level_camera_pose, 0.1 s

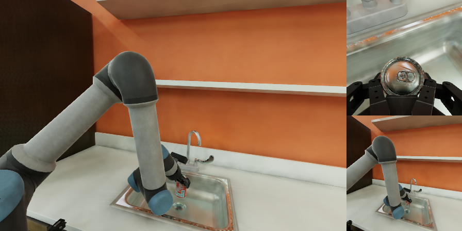R 70 473 702, 43 78 46, 75 -3 -66, 54. Camera 459, 1 17 99, 100 -5 0
R518618425543578546575497434054

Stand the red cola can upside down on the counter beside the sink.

R524615424541582539578491438014
